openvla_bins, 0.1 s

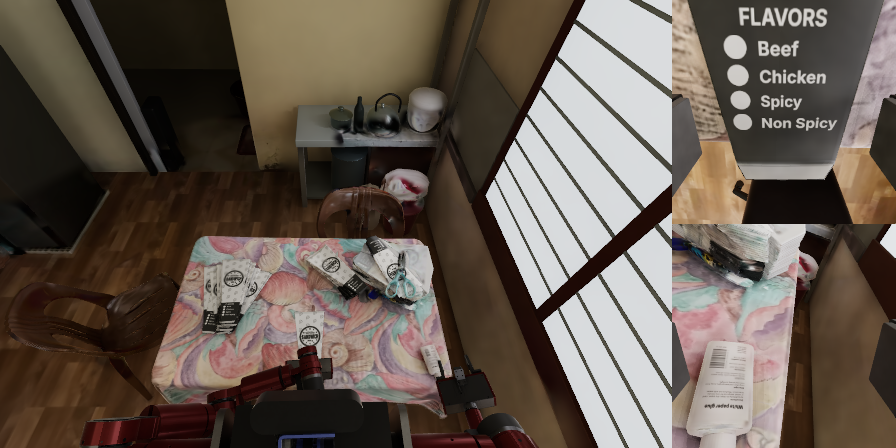R 386 457 1088, -1 -48 88, 96 -25 -13, 78. L -89 540 1161, -2 63 78, 100 -4 6, 74. Camera 1258, 2 -64 -76

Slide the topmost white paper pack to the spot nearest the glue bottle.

128 128 128 128 128 128 254 116 117 121 129 128 129 255
